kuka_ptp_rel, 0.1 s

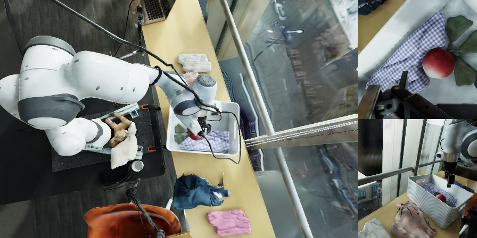R joints 23 16 -23 -123 -19 132 -18, 547 -56 196, -6 -33 -94, -55 80 -24, 89. Camera 439 -178 1075, 3 20 -98, 99 -14 0

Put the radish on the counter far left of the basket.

PTP_REL {A1 0.09, A2 0.41, A3 0.39, A4 0.31, A5 0.53, A6 -0.27, A7 0.04}
GRIP(88.8)
